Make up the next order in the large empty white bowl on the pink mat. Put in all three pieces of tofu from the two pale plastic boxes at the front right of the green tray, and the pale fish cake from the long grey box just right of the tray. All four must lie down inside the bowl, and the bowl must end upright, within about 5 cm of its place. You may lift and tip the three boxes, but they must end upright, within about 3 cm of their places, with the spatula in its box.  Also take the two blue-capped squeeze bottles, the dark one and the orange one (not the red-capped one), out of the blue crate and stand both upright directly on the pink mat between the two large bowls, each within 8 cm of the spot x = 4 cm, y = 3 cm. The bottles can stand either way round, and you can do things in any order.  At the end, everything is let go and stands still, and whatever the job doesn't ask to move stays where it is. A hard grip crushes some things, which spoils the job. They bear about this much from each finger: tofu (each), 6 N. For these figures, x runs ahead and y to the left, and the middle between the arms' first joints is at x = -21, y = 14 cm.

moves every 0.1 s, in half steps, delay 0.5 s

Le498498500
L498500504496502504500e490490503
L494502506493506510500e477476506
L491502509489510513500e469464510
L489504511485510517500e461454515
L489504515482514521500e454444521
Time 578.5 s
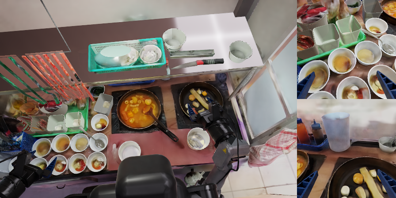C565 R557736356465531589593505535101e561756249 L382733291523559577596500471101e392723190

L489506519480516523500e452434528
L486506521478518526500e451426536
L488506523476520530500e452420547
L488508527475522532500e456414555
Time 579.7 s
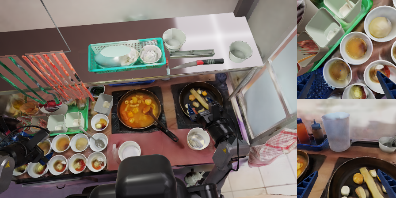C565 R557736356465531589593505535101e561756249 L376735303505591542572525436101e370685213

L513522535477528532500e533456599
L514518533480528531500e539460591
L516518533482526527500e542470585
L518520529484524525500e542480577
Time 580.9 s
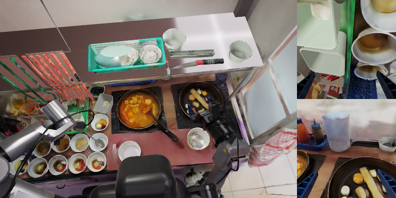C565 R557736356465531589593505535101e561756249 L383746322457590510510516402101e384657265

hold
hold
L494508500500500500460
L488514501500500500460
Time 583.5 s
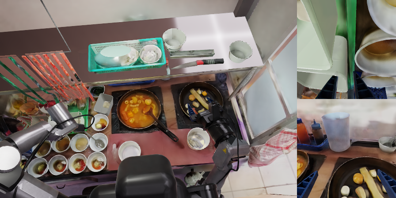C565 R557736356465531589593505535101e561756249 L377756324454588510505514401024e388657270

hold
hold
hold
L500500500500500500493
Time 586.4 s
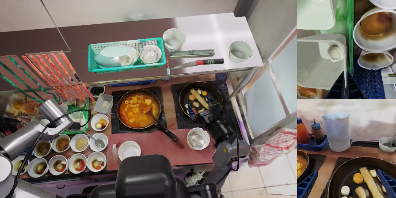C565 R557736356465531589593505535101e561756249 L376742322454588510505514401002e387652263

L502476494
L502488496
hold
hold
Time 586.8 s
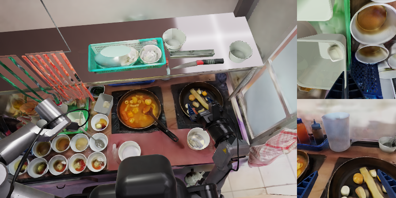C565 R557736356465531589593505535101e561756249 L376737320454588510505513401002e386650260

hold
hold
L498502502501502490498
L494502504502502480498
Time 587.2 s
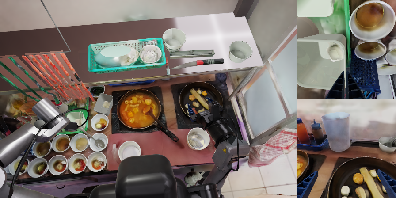C565 R557736356465531589593505535101e561756249 L377734319454588510505514401002e387648258

L492500505504500480498
L493498508503500482498
L493498508501502482498e491502483
L493498508503502484498e495502486
L492498505503500488498
L494500504501500488498
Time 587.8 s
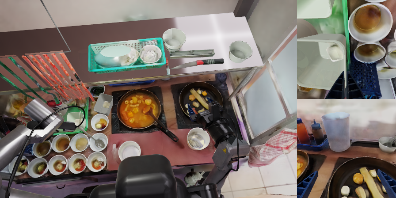C565 R557736356465531589593505535101e561756249 L376734319462592510504513401002e384650255

L494500504501500488498
L494500504501500486498
L494500506501500486498
L494500504503500490498
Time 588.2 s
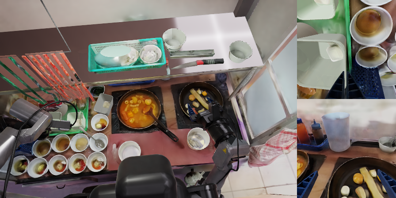C565 R557736356465531589593505535101e561756249 L375734320473596512504513401002e382651252

L494500504503500490498
L496500506501500486498
L494500506501500486498
L492502503501500488498
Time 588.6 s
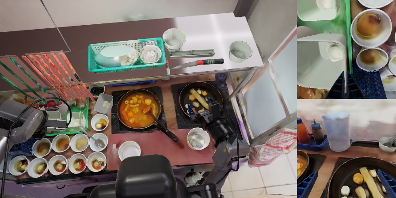C565 R557736356465531589593505535101e561756249 L374734321483598512504513401002e380653250

L494502504501500490498
L496500502500500494498
hold
Le504492500
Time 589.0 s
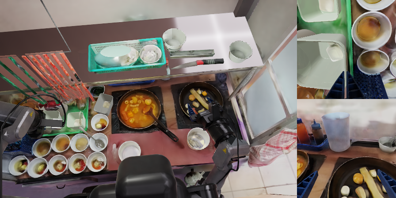C565 R557736356465531589593505535101e561756249 L373735321491599513504513401002e378655249

Le506492500
L500496504
hold
hold
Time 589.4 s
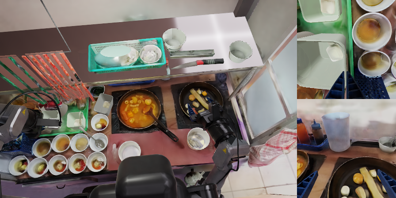C565 R557736356465531589593505535101e561756249 L372735322497599513504513401002e378656249

hold
hold
hold
hold
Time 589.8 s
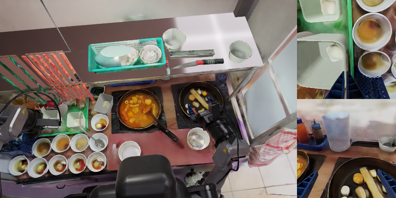C565 R557736356465531589593505535101e561756249 L372735322497599513504514401002e378655249

hold
L500512502
L500524504
L498532500
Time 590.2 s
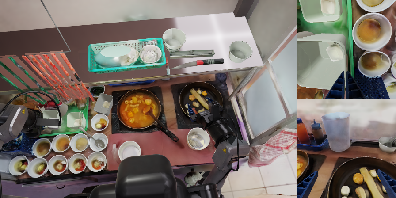C565 R557736356465531589593505535101e561756249 L372735322497599513505513401002e378655249

L500534498
L500532500
L500530500
L500528500
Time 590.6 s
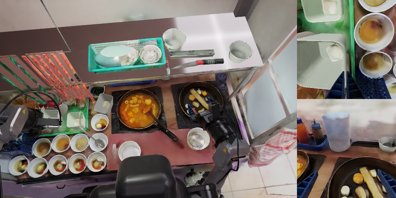C565 R557736356465531589593505535101e561756249 L372736323497599514505514401002e379655250

L500522498
L502520496
L502520496
L500522496
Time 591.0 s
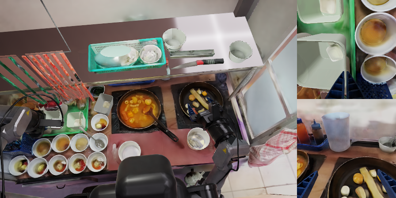C565 R557736356465531589593505535101e561756249 L372742324497599514505514401002e379656251

L500520496
L500518496
L500516496
L500516496
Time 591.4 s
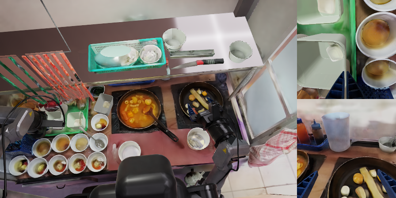C565 R557736356465531589593505535101e561756249 L372746324497599514505514401002e379656253

L502514496
L502512496
L500514496
L500514496
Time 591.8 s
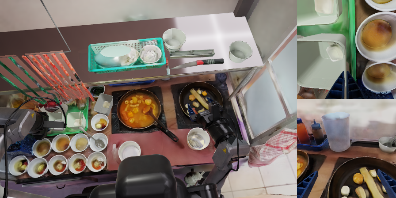C565 R557736356465531589593505535101e561756249 L372749324497599514504514401002e379656254

L500510496
L500508498
L500510498
L502510496
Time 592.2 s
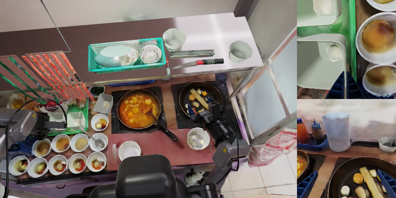C565 R557736356465531589593505535101e561756249 L372751324497599514504514401002e379657255

L502510496
L500510496
L500510496
L500510498
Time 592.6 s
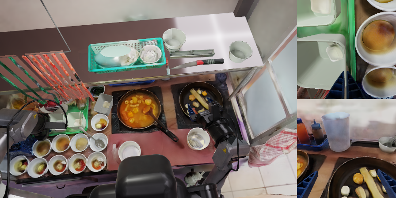C565 R557736356465531589593505535101e561756249 L372753324497599514505514401002e379657255

L500510498
L500508496
L500504498
hold
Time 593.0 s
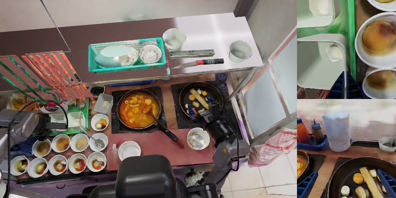C565 R557736356465531589593505535101e561756249 L372754324497599514504514401002e379657256

hold
hold
hold
L500502498500498500522
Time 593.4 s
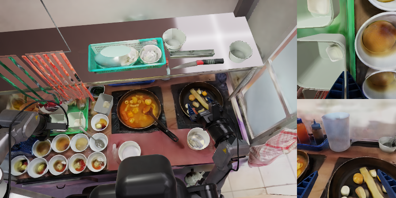C565 R557736356465531589593505535101e561756249 L372755324497599514504514401002e379657256

L500502498500498500522
L500502498500500500515
hold
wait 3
L504502500499498510500
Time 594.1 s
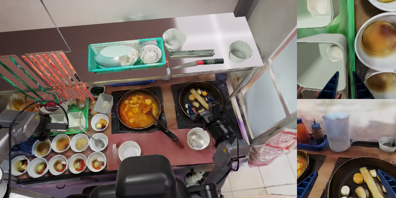C565 R557736356465531589593505535101e561756249 L372755324497599514505514401023e380657256

L508502501498498520500
L512500503499502518500
L510500503501500516500
L508502503499500518500
L510502503499502516500
L506500502499500514500
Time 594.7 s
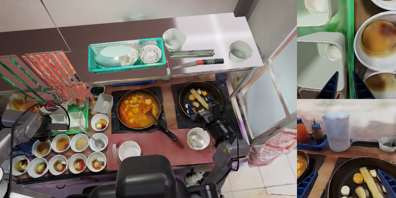C565 R557736356465531589593505535101e561756249 L372756324492599513506514401023e380657257

L506500500499500514500
L508500503499500514500
L508502503499500514500
L506502502499500514500
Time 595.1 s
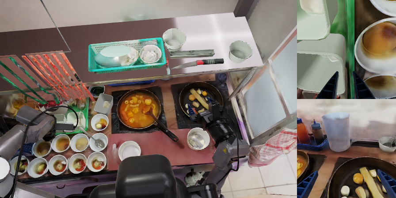C565 R557736356465531589593505535101e561756249 L373757324480597513505514401023e385653261

L504502500499500510500
L504502500499500510500
L504502500497500512500
L506504498497500514500
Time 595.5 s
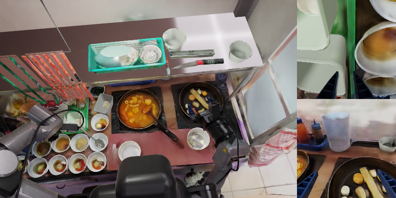C565 R557736356465531589593505535101e561756249 L375757324470595512505514401023e390650266

L506502500499498514500
L506502500499500512500
L504502500500502506500
hold
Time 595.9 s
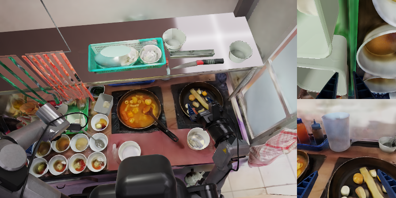C565 R557736356465531589593505535101e561756249 L375757325462592512505515401023e395649270

hold
hold
L500500500498500500493
L500500500498500500493
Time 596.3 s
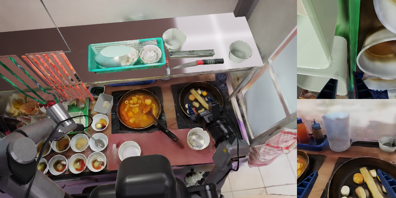C565 R557736356465531589593505535101e561756249 L376757325455588511505515401023e400648274

L500498502500500500488
L500498502500500500489
L500500500500500500492
L500500500500500500495
hold
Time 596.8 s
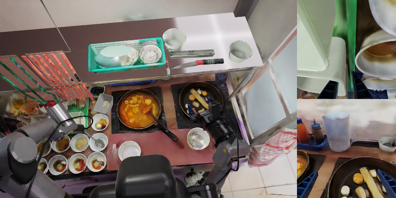C565 R557736356465531589593505535101e561756249 L376758324455588510504514401019e400648275

hold
hold
L500488500
L500476498
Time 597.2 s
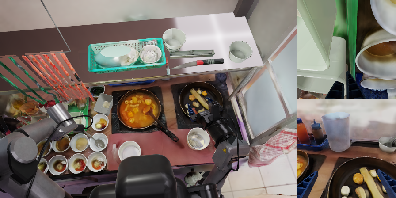C565 R557736356465531589593505535101e561756249 L376758324454588510504514401003e400648275

L500470500
L500470498
L500470498
L500478498
L500478496
L501476492
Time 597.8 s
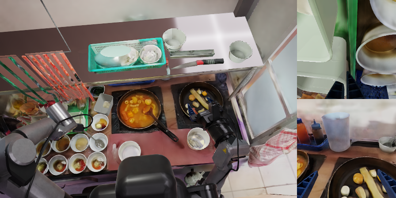C565 R557736356465531589593505535101e561756249 L376755324454588510504514401003e400647273

L500472494
L500472494
L500472494
L500480494
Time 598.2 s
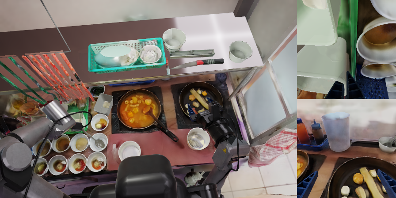C565 R557736356465531589593505535101e561756249 L377749324454588510504514401003e399645270

L501480492
L501476488
L501472490
L501474490
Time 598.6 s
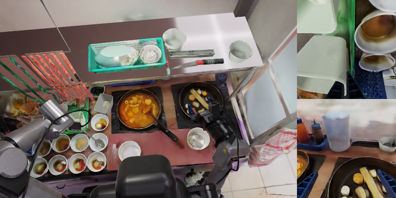C565 R557736356465531589593505535101e561756249 L377743323454588510504514401003e398643266

L501474490
L501480492
L500490496
hold
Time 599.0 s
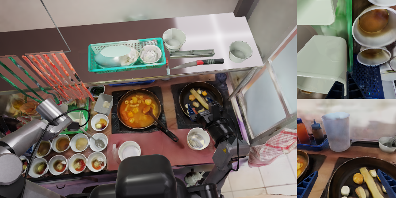C565 R557736356465531589593505535101e561756249 L377738321454588510504514401003e397641263

hold
hold
hold
hold
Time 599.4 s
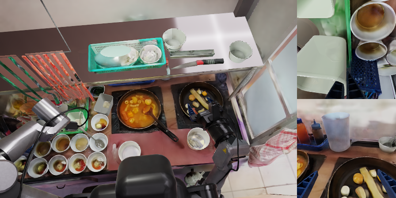C565 R557736356465531589593505535101e561756249 L377734320454588511504514401003e396640259

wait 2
L508500501e502498502
L530498504502496494498e510496507
L561494511503490488498e519492511
L591488515503488484498e529488518
L619486515504486478498e537486521
L644486507502486474498e542486523
L663486498498486472498e548488526
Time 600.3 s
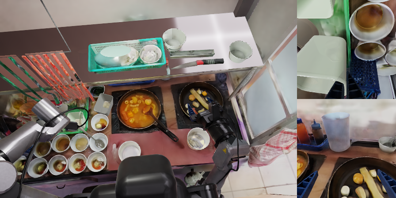C565 R557736356465531589593505535101e561756249 L378734319455589510505514401003e397640259

L680484484492486469498e552490528
L689484468488486469498e554492528
L690482454484488469498e554494528
L681478440478492470498e550498526
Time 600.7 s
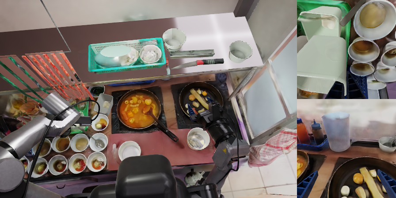C565 R557736356465531589593505535101e561756249 L400732321468594508518514403003e403638263

L666476430476494474498e548500524
L644476429478494478498e543500519
L617476435479496482498e535500515
L586480446483498487498e527502512
